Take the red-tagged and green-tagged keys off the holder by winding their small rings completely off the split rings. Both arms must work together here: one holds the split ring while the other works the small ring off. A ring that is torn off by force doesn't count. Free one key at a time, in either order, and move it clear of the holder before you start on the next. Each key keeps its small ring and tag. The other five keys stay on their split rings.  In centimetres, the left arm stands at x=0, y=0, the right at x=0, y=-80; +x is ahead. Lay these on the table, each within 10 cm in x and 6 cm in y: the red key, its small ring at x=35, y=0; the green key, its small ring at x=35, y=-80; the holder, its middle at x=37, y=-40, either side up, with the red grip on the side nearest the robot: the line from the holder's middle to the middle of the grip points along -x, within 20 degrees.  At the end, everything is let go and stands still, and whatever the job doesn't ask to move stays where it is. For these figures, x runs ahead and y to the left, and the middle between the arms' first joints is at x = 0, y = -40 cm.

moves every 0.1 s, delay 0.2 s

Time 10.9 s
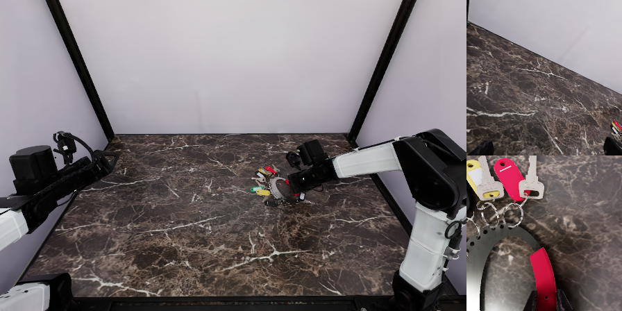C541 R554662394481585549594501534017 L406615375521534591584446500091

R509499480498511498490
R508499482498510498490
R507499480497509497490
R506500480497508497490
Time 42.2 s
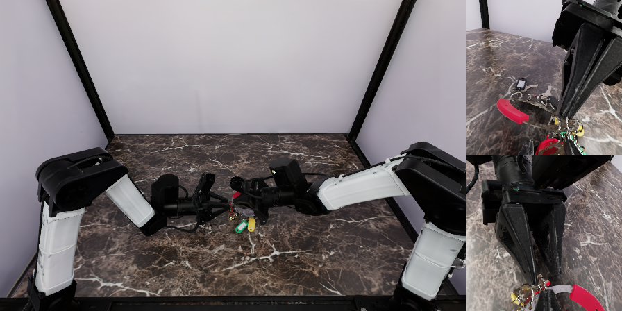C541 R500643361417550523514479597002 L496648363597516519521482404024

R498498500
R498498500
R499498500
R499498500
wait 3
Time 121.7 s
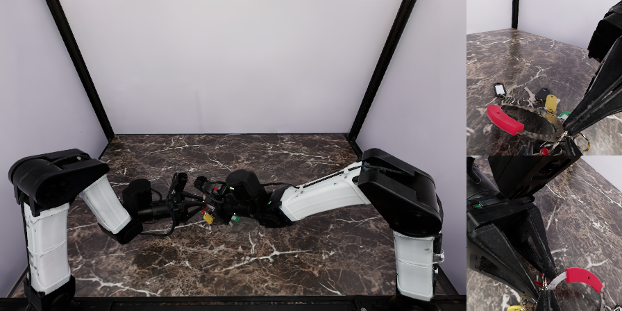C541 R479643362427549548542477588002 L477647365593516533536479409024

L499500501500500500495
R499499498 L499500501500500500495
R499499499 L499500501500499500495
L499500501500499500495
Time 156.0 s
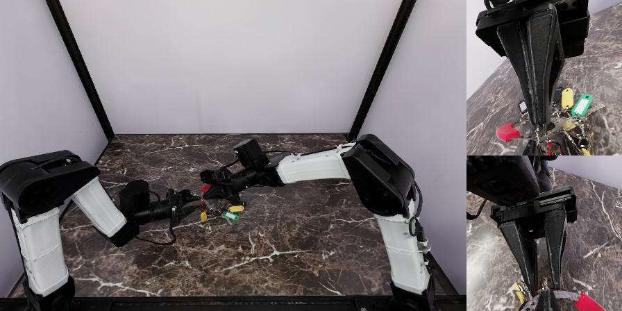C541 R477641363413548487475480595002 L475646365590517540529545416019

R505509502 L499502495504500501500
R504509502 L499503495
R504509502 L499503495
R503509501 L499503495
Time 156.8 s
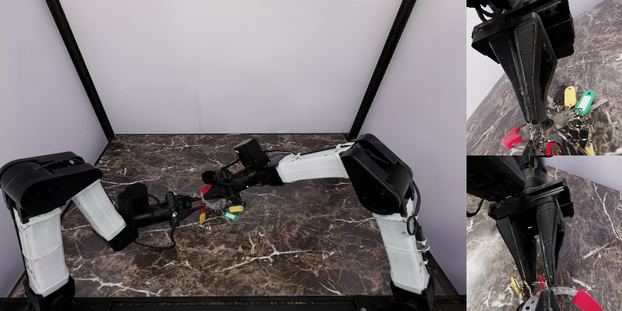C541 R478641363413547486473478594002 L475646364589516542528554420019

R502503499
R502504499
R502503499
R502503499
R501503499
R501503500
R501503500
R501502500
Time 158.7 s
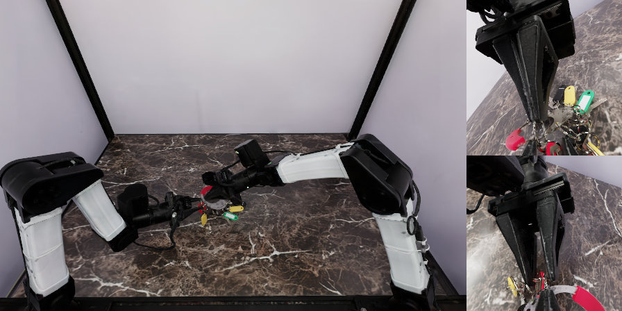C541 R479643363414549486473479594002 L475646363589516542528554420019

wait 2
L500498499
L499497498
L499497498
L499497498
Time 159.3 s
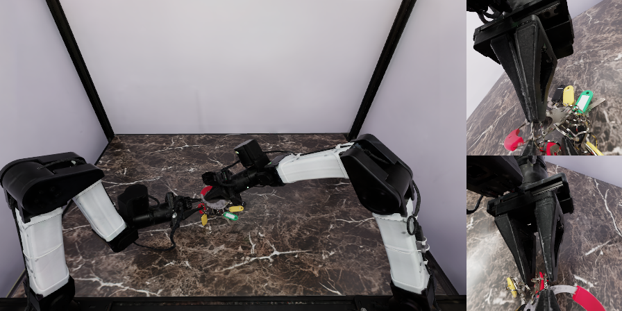C541 R479643363414549486473479594002 L475646363589516542528554420019

L499497499
L499497499
L499497499
L499497499
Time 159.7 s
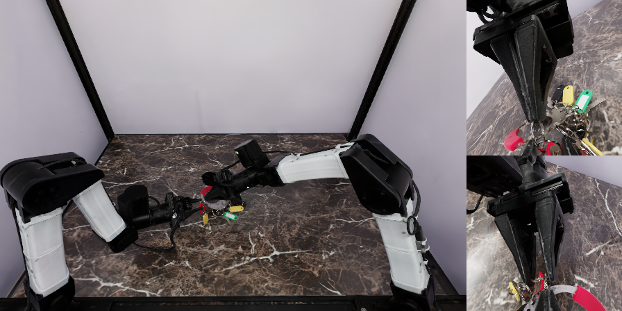C541 R479643363414549486473479594002 L475646363589516542528554420019

L499497500
hold
hold
hold
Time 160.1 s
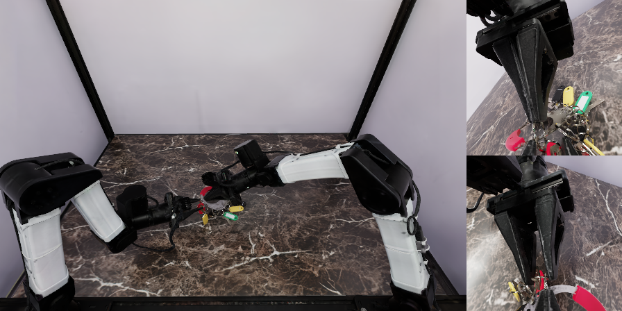C541 R479643363414549486472479594002 L475646363589516542528554421019

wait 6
L501500502
L500499503
L500499504
L499499506
L499498506
L499498505
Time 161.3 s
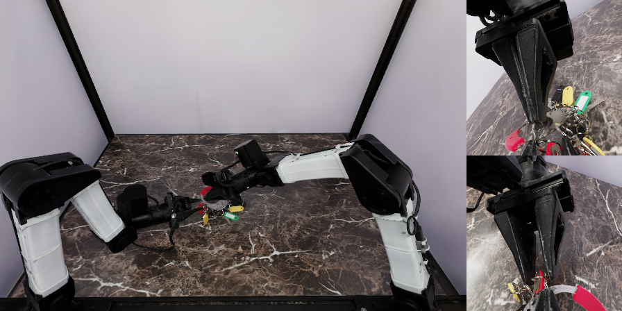C541 R479643363414549486472479594002 L475646363589516542527554420019

L500497504
L500497503
L500497503
L500497503
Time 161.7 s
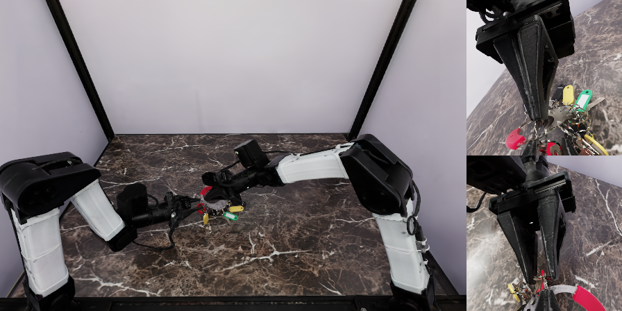C541 R479643363414549486473479594002 L474646363589517541527553420019

L500497503
L500497503
L501498502
L501498501
hold
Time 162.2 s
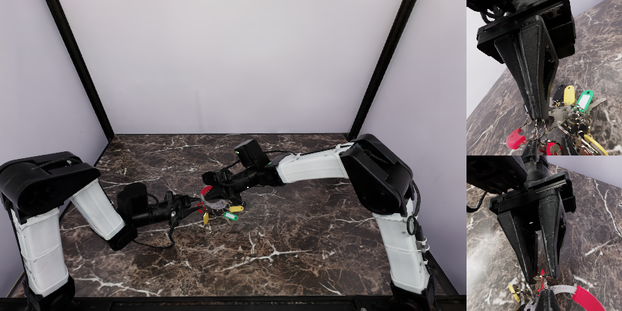C541 R479642363414548486473479594002 L474646364590517541527553420019

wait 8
L499499504
L498499507
L497499510
R499500498 L496500511
R500500497 L495501510
R500501494498504499499 L495502509500495501500
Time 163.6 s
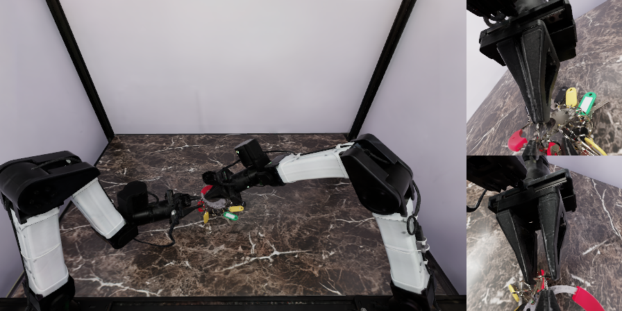C541 R479642364413548488474477594002 L475645365590516540526553420019

R500501493498510499500 L495502508500491501500
R501502492498515499499 L495502508500488501500
R503501494499520499499 L496502507501486501500
R502500493498521499499 L493501508501484500500
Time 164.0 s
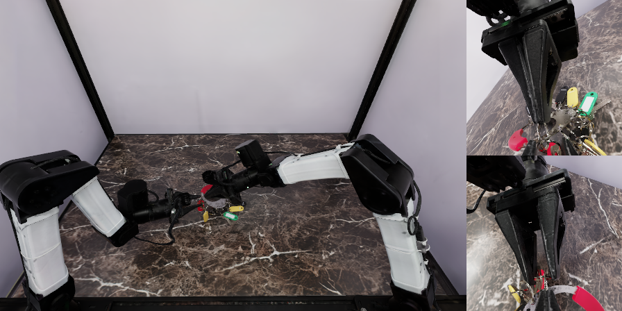C541 R479642365413548491478478595002 L475645365590516540526553420019

R500499494499521500500 L491500508500482500500
R499497496499515500499 L490498510501485499500
R499495497500510501499 L490496510501487498500
R498493498500505501500 L491494510501490497500
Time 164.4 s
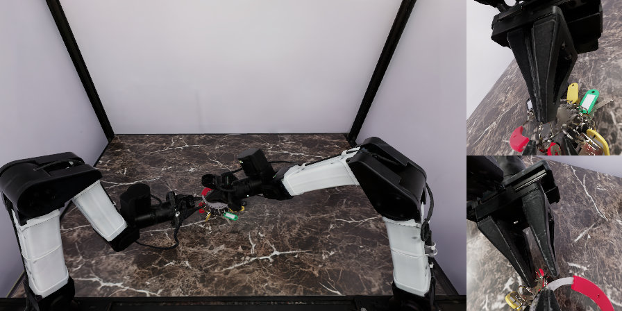C541 R480644363414550507496479598002 L475646365587518547531554422019

R499494496 L492495507501492497500
R500495495 L493496505500493498500
R500495494 L493496505500494498500
R500496494 L494497504500495498500
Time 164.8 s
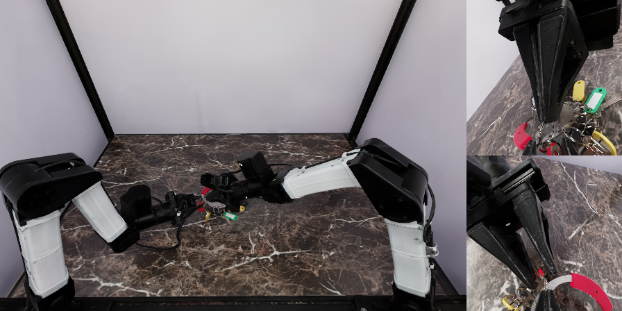C541 R479644364414550513502479598002 L475646366584518551534555424019

R500498495 L495497504500496498500
R500500496 L495499504500496499500
R501502496 L495501505499496500500
R501503496 L496502505499497501500
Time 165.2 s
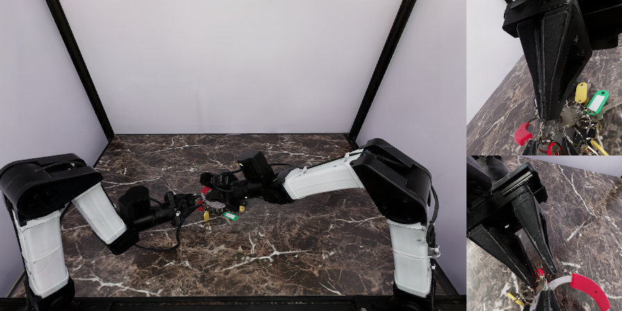C541 R479642364414549514504478597002 L474645366584516552537554425019

R501503497 L496502505
R501503497 L496502505
R501503497 L496502504
R501503497 L497502504
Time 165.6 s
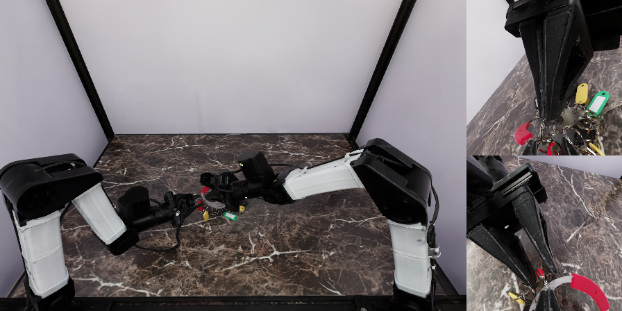C541 R479642364414548514504477597002 L474645366584515553537554425019

R501503497 L497502504
R501503497 L497503504
R501503497 L497503504
R501503497 L497503504
R501503497 L497503504
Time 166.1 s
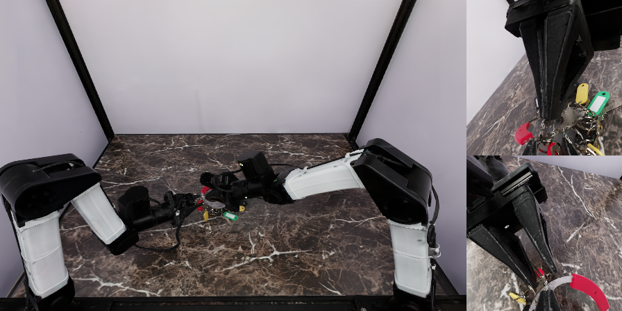C541 R479642364414548514504477597002 L474645366584516553538554425019

R501503497 L497503504
R501503497 L497503503
R501503497499500499499 L497503504497497499500
R501503497499501499500 L497503505495496497500
R501503497499503499500 L496503506492496495500
R501503497499504499500 L496503507490495494500
R501503497499505499500 L496502508489495494500
R501503497499505499499 L495503509489494493500
R500503497499504500500 L496502509491495495500
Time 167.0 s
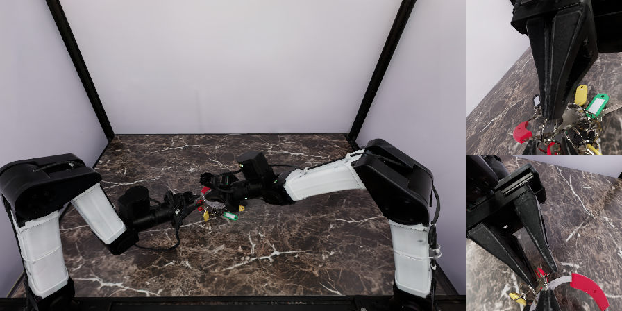C541 R479642363414548516506477597002 L474645366583516553540548422019

R500503497 L496501509494495496500
R500503497 L496501509497495498500
R500502498 L496501509498496499500
R500502498 L496500509500496499500
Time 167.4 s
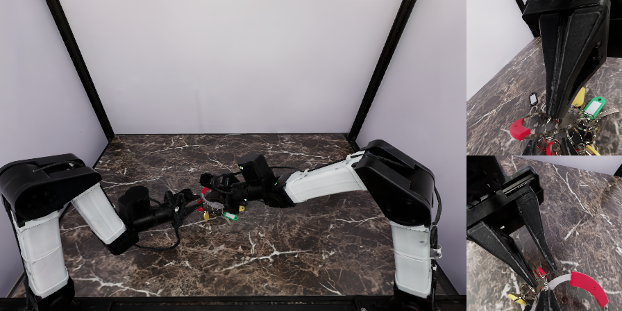C541 R479642363415548519509477597002 L474645366583517553543540419019

R500502498 L496500509500496499500
R500501498 L496500509500496499500
R500502498 L496500509500496500500
R499501498 L496500509501496500500
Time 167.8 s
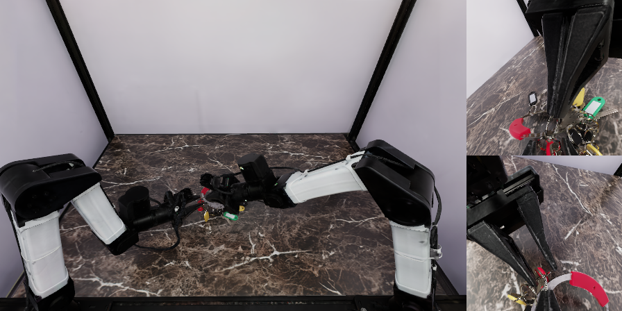C541 R479642363415548519509477597002 L474645366583517553543539419019

R499502498 L496500509501496500500
R499501498 L496500509501496500500
R499501498 L496500509501496500500
R499501498 L496499508501497500500
R499501498 L497499508
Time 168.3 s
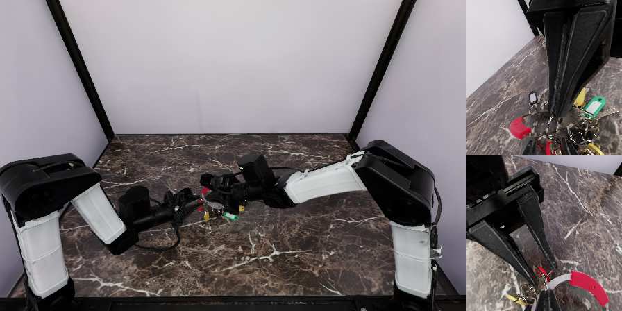C541 R480642363415548519509477597002 L474646366583517553544539419019

L499499505
L499499505
L499499505
L499499505
L499499504
L500499504
L500498504
L500498504
L500498504
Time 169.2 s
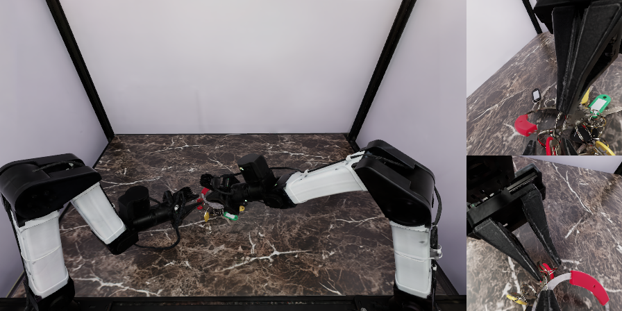C541 R480642363415549519509478597002 L473646367582518555546539420019

R499500498 L501498503
R499500498 L501498503
L508497495501504498500
R497491510503502503500 L519499480500512498500
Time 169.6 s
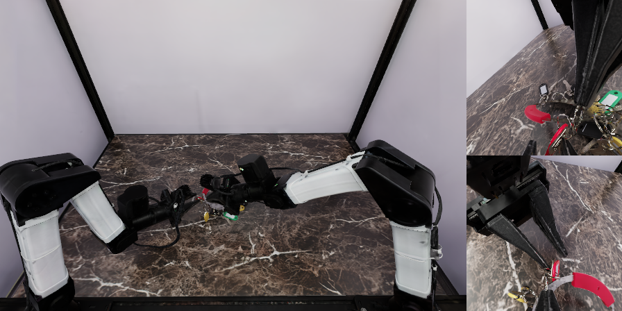C541 R480644361416551518508480598002 L469646371576518562552540424018

R497487516505504504499 L521501476499514498500
R498486517505504504500 L519500477499514498500
R498487517505504504499 L514499481499512498500
R497487516505504504500 L509499486499510499500
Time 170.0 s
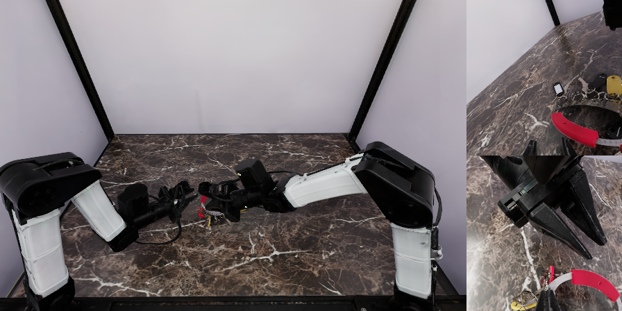C541 R480646357416553513504482598002 L469646373574517565554541427018

R497488513504503503500 L506500489499507499500
R496490509503502503500 L504501491499505500500
R497494505 L502502494499503500500
R498498501 L501502496
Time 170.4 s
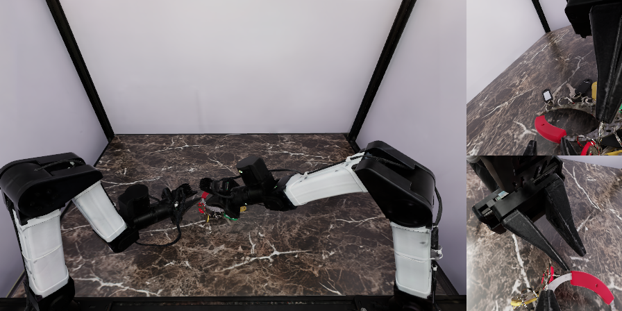C541 R479643361415550518508479597002 L472645370580516558549540422018

L500502497
L500502498
L499502499
hold
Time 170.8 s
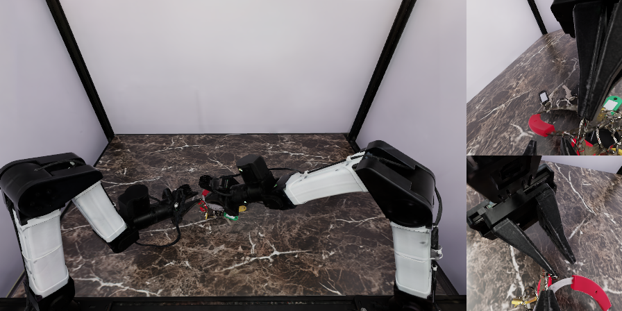C541 R479642361415549518509478597002 L472645369580516557548540422018

hold
hold
hold
hold
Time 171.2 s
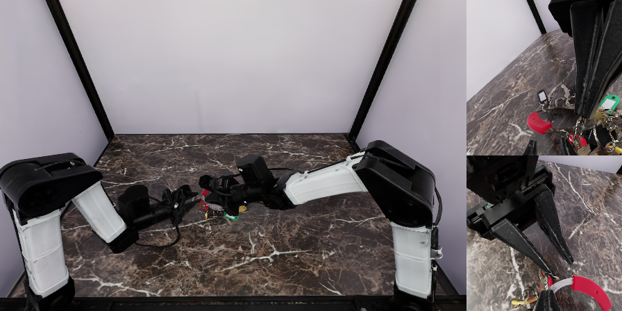C541 R479642361415549518509479597002 L472645369581516557548539421018

hold
L496500498
L493499496
L490498494
L490494496
R500502499 L491489499503499498500
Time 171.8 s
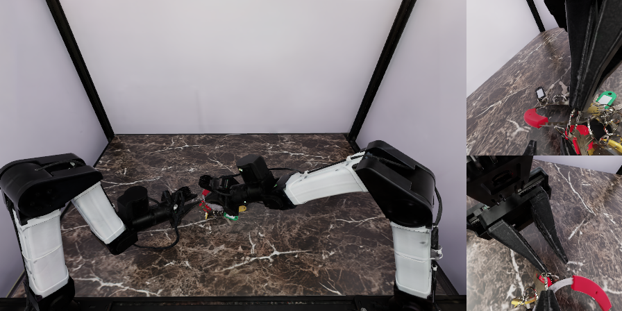C541 R479642361415549519509478597002 L471647367580518556547539421018

R500503500500494499499 L494488502503499498500
R500503501500489499500 L495489504503499498500
R501504501500484499500 L496489505503499498500
R503508500499481497500 L496490505503499498500
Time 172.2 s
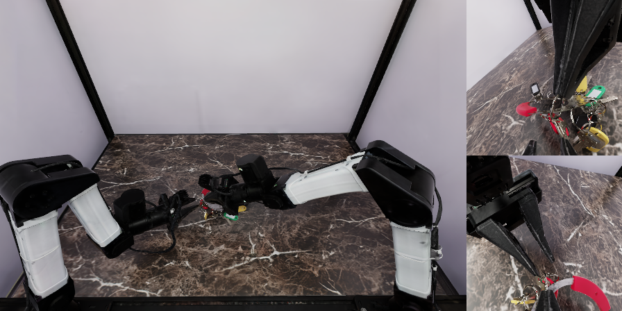C541 R478641362414547518508478597002 L470647365581519555546538419018

R505512496498479496500 L496490506503498498500
R505515492498477495500 L496490506503498498500
R506516490497476495500 L496491505503498499500
R507516489497476495500 L498493504503499499500
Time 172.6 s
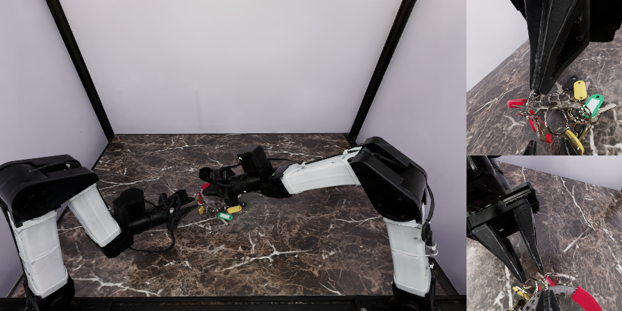C541 R477639366411545508496476597002 L470647365581519555546538420018

R507516488496481495500 L499496502
R509516486496486495500
R509516484495491495500
R508515486495493495500
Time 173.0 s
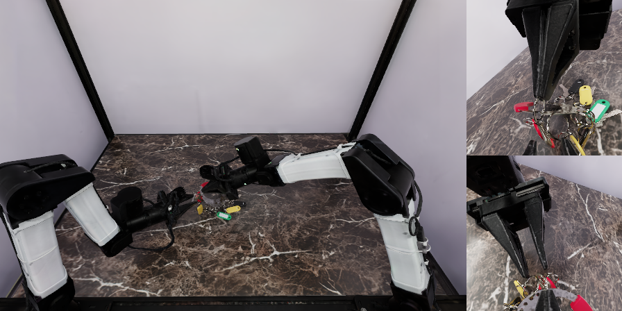C541 R476639367411545494481474595002 L469644366581516557547539421018

R508514488495495496500
R507513490496496496500 L500502500
R507512491496497496500 L500502500
R506511494496498497500 L500502500
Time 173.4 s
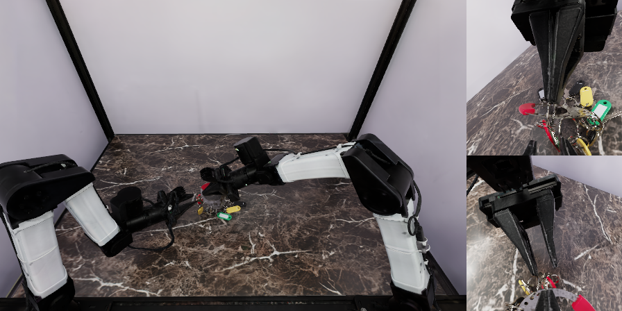C541 R477639365412546490476475594002 L469644366581516557548539421018

R505510496497499497500 L500502500
R503508498 L500502500
R502506500 L500502500
R501503500 L500502500
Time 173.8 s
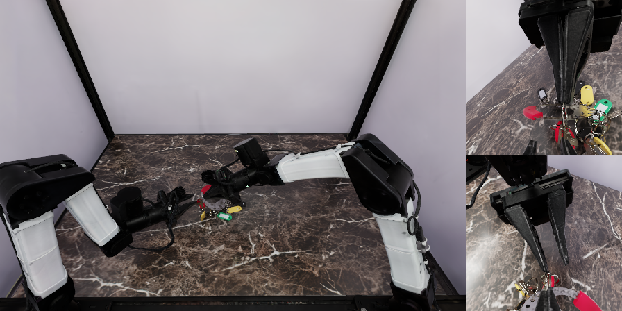C541 R478641363413548486473479594002 L469644366581516557547539421018

L500502500
L500502500
L500502500
L500502500
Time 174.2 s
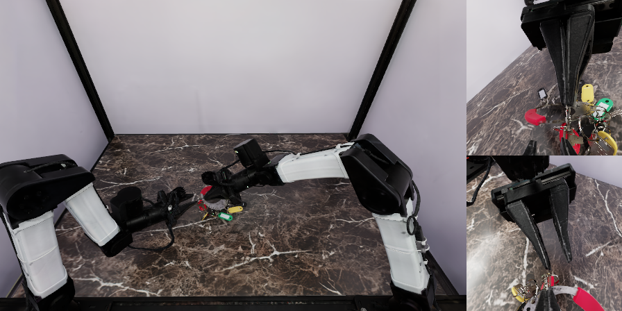C541 R478642363414549485473480594002 L469644366581516557547540421018

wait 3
R501501500500505500500 L502502499503504502514
R501500500500509500500 L504502498508509504508
R500498501501512501500 L506501498512514506500
R496488502503514502500 L508497497515517506500
R492477504505515504500 L511493497517519506500
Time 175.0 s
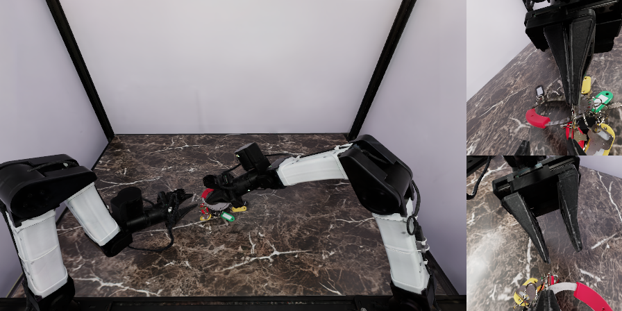C541 R480647362415551487475483595002 L469646366582517554544542421028

R492475503505516504500 L512495495517520506500
R492475503504513505500 L510499494512515506500
R493475505504509505500 L507502495507510504500
R493475506504506505500 L505502495503506502500
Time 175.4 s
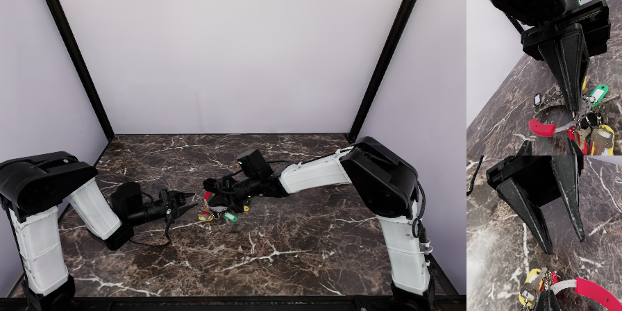C541 R481649362415553497486483598002 L470644366589514544530556423027

R494475504504504505500 L504501498501504501500
R494476503504503505500 L503501500
R494476502504502505500 L503500500
R495477502504502505500 L502500501
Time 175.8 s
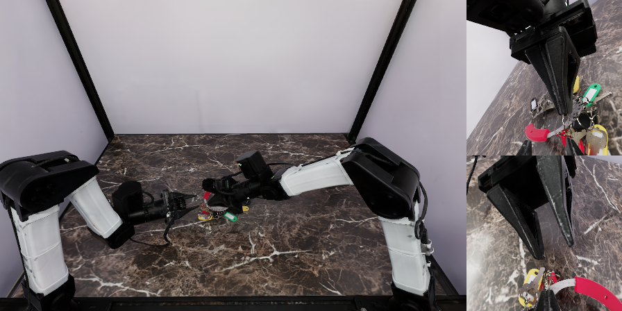C541 R481648363415553502491482598002 L471645365591514540524560424027

R495481500503500504500
R496488499502500503500
R498497499
R499502500
